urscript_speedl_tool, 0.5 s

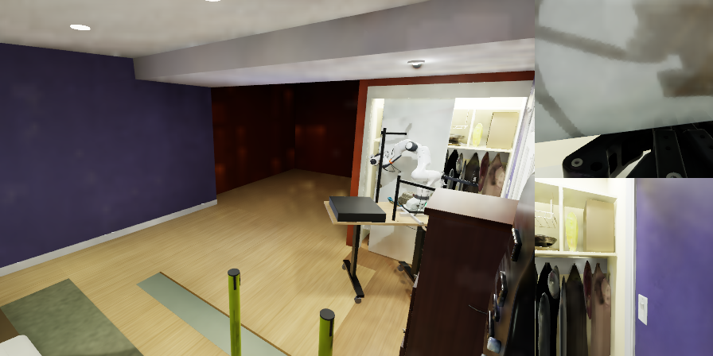R 1358 684 3337, 46 14 88, -10 99 -10, 0. Camera 1067, 0 26 96, 100 0 0

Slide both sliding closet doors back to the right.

speedl(in_tool([0.112, -0.007, -0.012, -0.14, 0.08, 0.31]), a=5)
rq_move(255)
